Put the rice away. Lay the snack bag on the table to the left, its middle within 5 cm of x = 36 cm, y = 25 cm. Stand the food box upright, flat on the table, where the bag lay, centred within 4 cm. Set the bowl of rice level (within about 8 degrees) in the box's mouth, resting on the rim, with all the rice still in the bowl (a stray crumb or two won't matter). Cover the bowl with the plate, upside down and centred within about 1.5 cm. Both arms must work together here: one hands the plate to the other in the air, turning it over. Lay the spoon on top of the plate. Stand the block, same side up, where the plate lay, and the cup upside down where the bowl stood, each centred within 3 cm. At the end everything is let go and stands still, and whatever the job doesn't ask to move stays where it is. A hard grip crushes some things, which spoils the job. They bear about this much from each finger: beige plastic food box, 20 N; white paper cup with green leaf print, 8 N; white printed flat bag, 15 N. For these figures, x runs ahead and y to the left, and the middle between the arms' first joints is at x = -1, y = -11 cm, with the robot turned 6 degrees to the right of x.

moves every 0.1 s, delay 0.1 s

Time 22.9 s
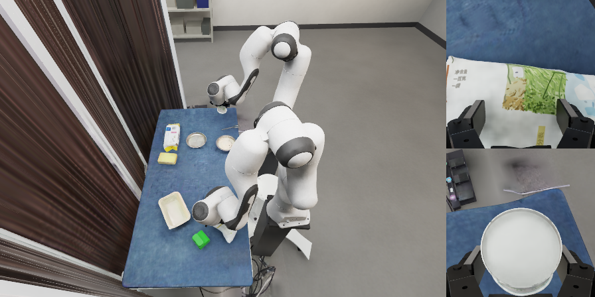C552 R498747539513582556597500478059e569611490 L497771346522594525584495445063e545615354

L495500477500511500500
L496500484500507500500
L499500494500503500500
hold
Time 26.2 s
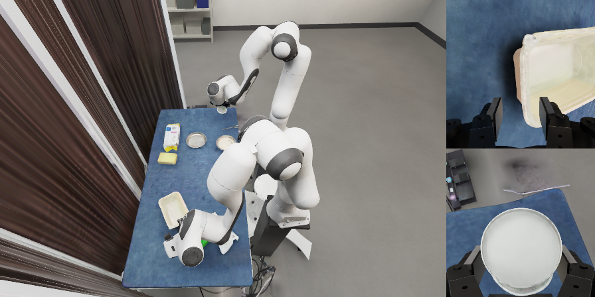C552 R498747539513582556597500478059e569611490 L452757333472579554464439570034e535621347

L498500500
hold
hold
hold
hold
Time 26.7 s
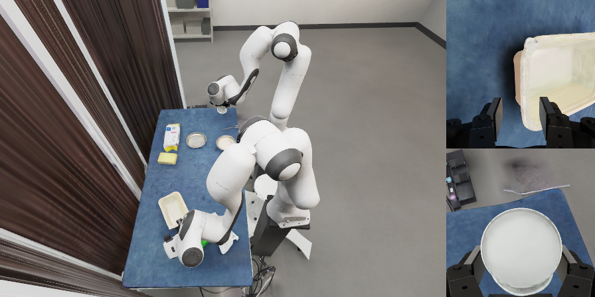C552 R498747539513582556597500478059e569611490 L451757333471579555463438570034e534622347

hold
L496505506500499500500
L492512512500498500500
L489522517
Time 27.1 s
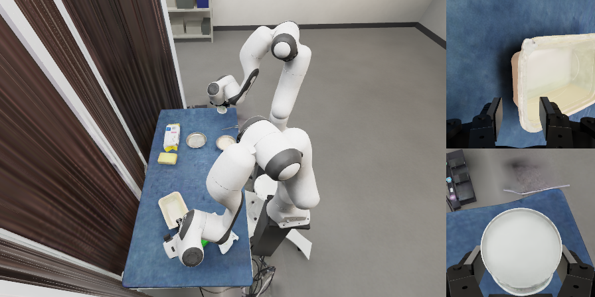C552 R498747539513582556597500478059e569611490 L450759335470578555462438569034e532623347

L488527518499498500500
L489522514
L492517511
L494511507
